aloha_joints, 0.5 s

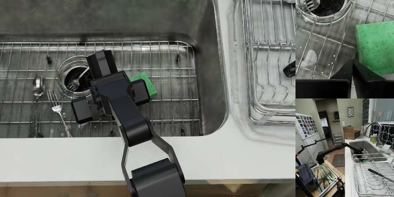R joints -26 169 128 -25 0 1, 538 -258 67, 35 -17 -92, -45 -90 0, 0. Camera 153 0 995, 31 -33 -89, -72 -69 0
[-0.447, 2.956, 2.229, -0.440, 0.003, 0.015, 0.00]

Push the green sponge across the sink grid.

[-0.483, 2.959, 2.172, -0.418, 0.001, 0.016, 0.00]
